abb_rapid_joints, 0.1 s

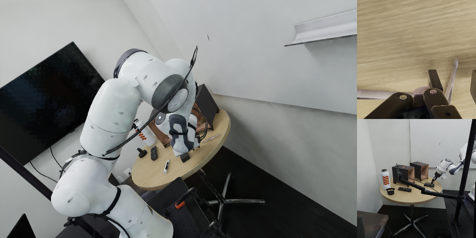R joints -20 60 54 -131 -124 156 64, 419 -328 24, 43 -18 -88, 37 93 -1, 30. Camera -583 -255 579, 94 -8 -34, -26 -80 -54
MoveAbsJ [-19.9,60.0,53.6,-131.2,-124.4,155.7,63.9], vmax, fine, tool0;
g_MoveTo 30.4;

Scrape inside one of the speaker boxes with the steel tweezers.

MoveAbsJ [-25.7,62.0,55.9,-134.1,-136.3,156.0,70.8], vmax, fine, tool0;
g_MoveTo 29.7;
